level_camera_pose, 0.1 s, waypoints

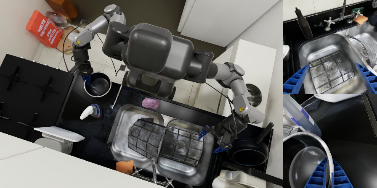R -360 1030 236, 2 62 -78, -92 32 23, 8. L 366 910 -140, -52 58 -62, -77 -2 64, 102. Camera 1099, 0 99 16, 100 0 0
R410758309502562422408532523008 L592728215448558438423498564102

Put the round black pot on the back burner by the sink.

R410757309502562422408532524000
